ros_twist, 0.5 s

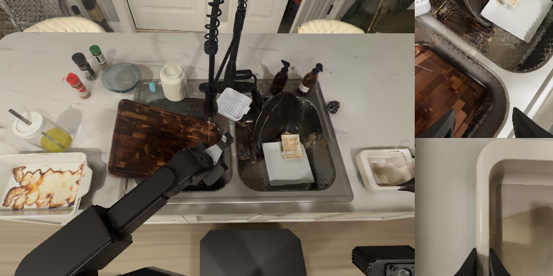R 285 -400 223, 10 47 -88, 99 1 12, 10. L 346 232 337, 35 -45 -82, -79 -62 0, 50. Camera 132 270 950, 43 -1 -90, -1 -100 1

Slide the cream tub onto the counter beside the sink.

right_twist: {linear: {x: 0.001, y: 0.000, z: -0.001}, angular: {x: 0.00, y: 0.00, z: -0.01}}
right_gripper: {position: 0.049}
left_twist: {linear: {x: 0.000, y: 0.000, z: 0.000}, angular: {x: 0.00, y: 0.00, z: 0.00}}
left_gripper: {position: 0.050}
